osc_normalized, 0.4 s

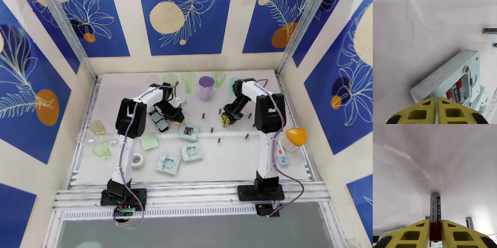R 359 -190 39, -28 42 -87, -85 -53 2, 9. L 367 39 39, -29 -61 -74, -42 -62 67, 0. Camera -203 24 971, 52 -1 -86, -3 -100 -1

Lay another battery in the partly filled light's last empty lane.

[-0.001, 0.005, 0.188, -0.012, -0.017, 0.008, 1.00, 0.000, 0.000, 0.000, 0.000, 0.000, 0.000, 1.00]
